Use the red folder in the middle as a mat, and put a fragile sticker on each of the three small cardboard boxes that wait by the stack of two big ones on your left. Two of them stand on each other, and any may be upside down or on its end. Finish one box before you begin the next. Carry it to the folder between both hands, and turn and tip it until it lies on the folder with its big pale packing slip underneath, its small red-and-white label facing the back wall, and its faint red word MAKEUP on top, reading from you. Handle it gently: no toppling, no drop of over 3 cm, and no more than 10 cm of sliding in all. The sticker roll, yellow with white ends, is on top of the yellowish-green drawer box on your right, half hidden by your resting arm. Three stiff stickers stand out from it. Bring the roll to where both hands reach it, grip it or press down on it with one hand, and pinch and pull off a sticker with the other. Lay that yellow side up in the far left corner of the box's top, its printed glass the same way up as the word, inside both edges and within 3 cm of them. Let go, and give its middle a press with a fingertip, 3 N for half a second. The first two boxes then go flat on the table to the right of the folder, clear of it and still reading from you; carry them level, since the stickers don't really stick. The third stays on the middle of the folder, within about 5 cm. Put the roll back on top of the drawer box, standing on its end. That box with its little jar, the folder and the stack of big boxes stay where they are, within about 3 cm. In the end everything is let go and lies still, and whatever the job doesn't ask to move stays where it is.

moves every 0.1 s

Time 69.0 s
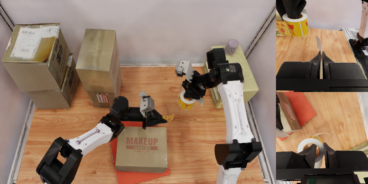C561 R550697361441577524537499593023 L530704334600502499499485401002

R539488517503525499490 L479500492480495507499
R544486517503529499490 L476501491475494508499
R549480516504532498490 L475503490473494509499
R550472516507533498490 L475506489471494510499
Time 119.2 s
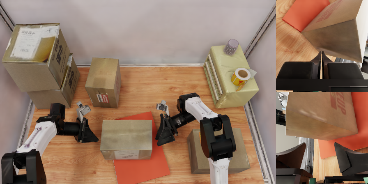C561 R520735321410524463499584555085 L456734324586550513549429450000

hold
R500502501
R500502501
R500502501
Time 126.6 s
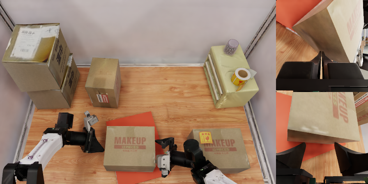C561 R519739311412539526501447585085 L462738314585552510549429449000

R528494506493512496496 L485499504501501499500
R531485513492517495500 L493499503
R526482516494517496500 L499498502501501498500
R527475525494520497494 L500498502
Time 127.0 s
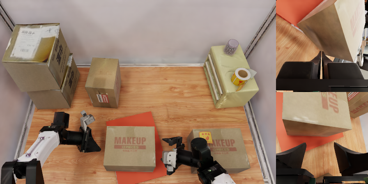C561 R526734312415542533509451587081 L459738314584553510550430449000

R529476527493522497494 L501498503
R529478527493523497495 L501498503
R531474530494524499493 L500498503
R533474531494524500494 L500498503
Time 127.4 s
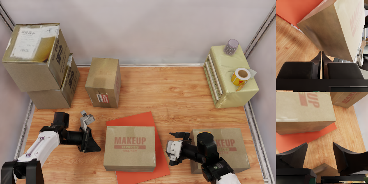C561 R533726318422545544524456587073 L459738314585552510549429449000

R534475531494523500495 L500498503
R535474533494523501494 L500499503
R535474533494522501494
R535477534494522501500
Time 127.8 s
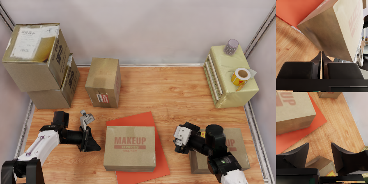C561 R542718326431546556541461583066 L459738315585551510548429449000

R537480535493522502494
R538481535493522502494
R540481536493522503495
R542480536494522503493
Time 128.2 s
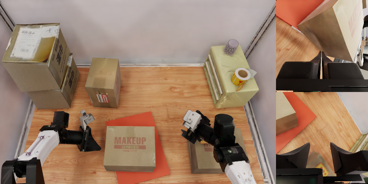C561 R551712335440548564556468576059 L459738315586551510548429448000

R542481535494522503494
R543481535494522503500
R533487527496517502500
R534486527496517502494
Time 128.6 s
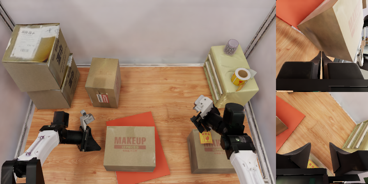C561 R560707343449550570569475568054 L459738315586551510548429448000

R537487526496518502494
R544482532495521503495
R537485527497517502500
R537486525497518502494
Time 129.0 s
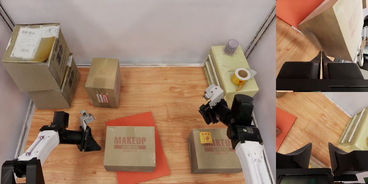C561 R569703349457552574578481559049 L459738315586551510548429448000

R538486524496518502494
R545482528496521503500
R551479531496523503494
R551481528496524503494
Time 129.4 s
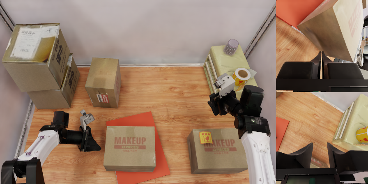C561 R579697356467554578587486547041 L459738315586551510548429448000

R549483526495523503500
R550484525495524503500
R552485526495525504500
R550488524495524503500
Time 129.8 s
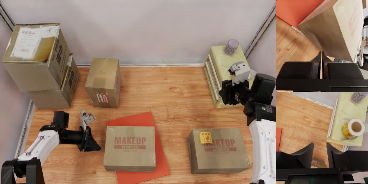C561 R590691363479556580595492530039 L459738315586551510548429448000

R551490524495525503500
R552492524495526503500
R549494522496525502500
R552498523496525502500
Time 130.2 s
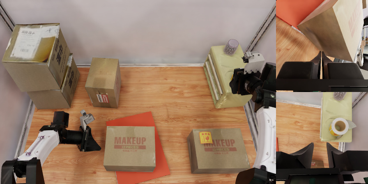C561 R601688369492559580599497512039 L459738315586551510548429448000

R552502523496525501500
R551502523496525500500
R540503516497520499500
R535504514498516499500
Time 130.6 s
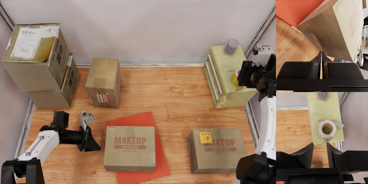C561 R611689375504563578600499496039 L459738315586551510548429448000

R531504513499514498500
R532502517501513498500
R531504516501512497500
R529504514500511497500
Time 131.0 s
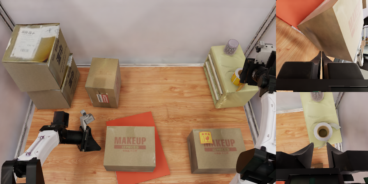C561 R614690379508564577599501489039 L459738315586551510548429448000

R527502513501510497500
R526500512501510497500
R525501511501509497500
R525501511501509497500
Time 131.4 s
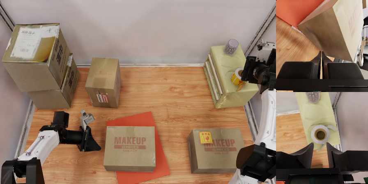C561 R617690381511564576599501486039 L459738315586551510548429448000

R525502510501509497500
R522501508501508497500
R520501506501507497500
R519500505502507496500
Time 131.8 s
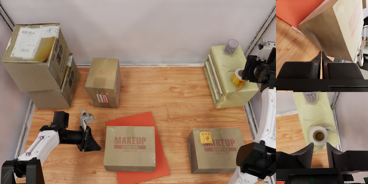C561 R618691382512565575599501484039 L459738315586551510548429448000

R519499505502506496500
R519499505502506496500
R518499506502506496500
R516499506502505497500
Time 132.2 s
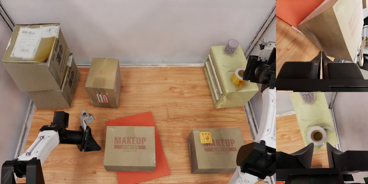C561 R619691382514565575598500482039 L459738315586551510548429448000

R512498507502504497500
R507497506503502498500
R503494504503501499500
R500495502
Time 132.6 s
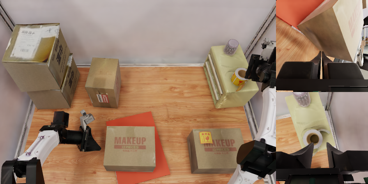C561 R623692383518563575598498478039 L459738315586551510548429448000

R499497500
R498498499
R498499498
R498499498
R498499498
R498499498
R498499498
R498499498
R499499498
R499499498
R499499498
R499500498
R499500498
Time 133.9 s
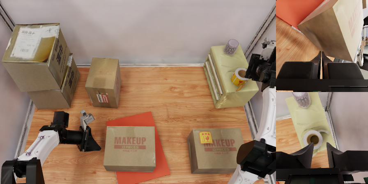C561 R623691384519563576597498478039 L459738315586551510548429448000

R499500498
R499498498
R499497499
R499497499
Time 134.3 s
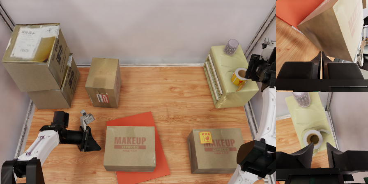C561 R623691384518563575597498478039 L459738315586551510548429448000

R500498499
hold
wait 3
R502512505497499500500
R504521509495499500500
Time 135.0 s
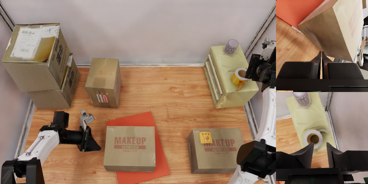C561 R623691383518563575597498478039 L459738315586551510548429448000

R505522510495499499500
R506527515495499499500
R506533516494499500500
R506531515494499500500
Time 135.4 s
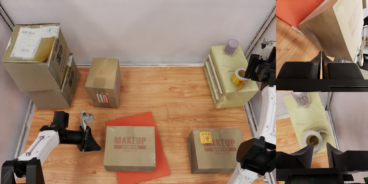C561 R623694385518565574598498478039 L459738315586551510548429448000

R505529515495499500500
R504525513496499499500
R503522512498499499500
R503521510
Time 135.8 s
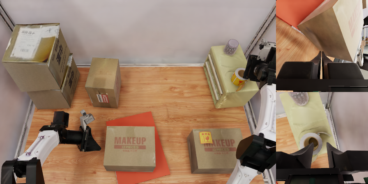C561 R624698387518566573598499478039 L459738315586551510548429448000

R504523510498499499500
R503526509497499499500
R503524509497499499500
R502522509498499499500
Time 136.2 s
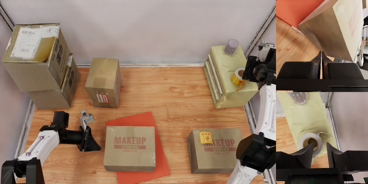C561 R624700387517567572598499478039 L459738315586551510548429448000

R503521508
R503520508
R503517507
R502516506497499499500
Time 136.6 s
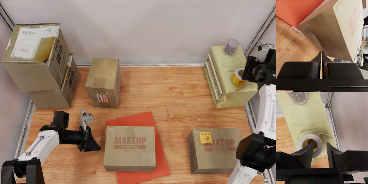C561 R624701388517567573598499478039 L459738315586551510548429448000

R501516506497499499500
R502516506497499499500
R503515504
R503512502
